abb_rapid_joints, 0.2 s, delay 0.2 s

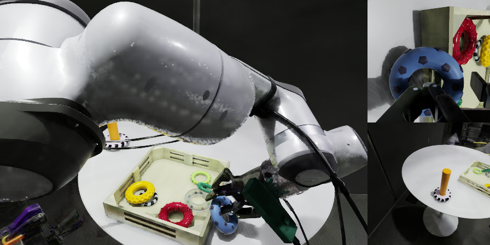R joints -52 64 30 -68 -1 89 -50, 536 -229 70, -32 63 -71, -25 66 71, 45. Camera 175 -487 548, 61 63 -48, 72 -70 0
MoveAbsJ [-51.8,63.8,29.6,-68.0,-1.4,88.7,-49.6], vmax, fine, tool0;
g_MoveTo 45.2;

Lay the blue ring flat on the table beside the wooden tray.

MoveAbsJ [-52.4,62.9,29.7,-69.6,-1.0,90.5,-49.2], vmax, fine, tool0;
g_MoveTo 5.5;
